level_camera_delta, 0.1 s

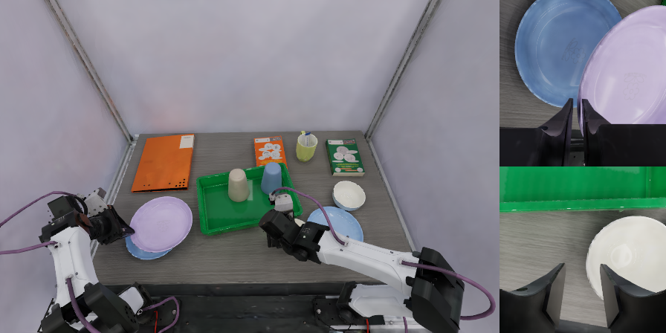R 77 780 338, -14 73 66, 98 2 18, 38. L -395 745 335, 17 80 57, 85 -41 33, 6. Camera 882, -1 78 62, 100 2 0

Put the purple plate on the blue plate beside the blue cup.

R500500500500500500499 L483512497505490496494
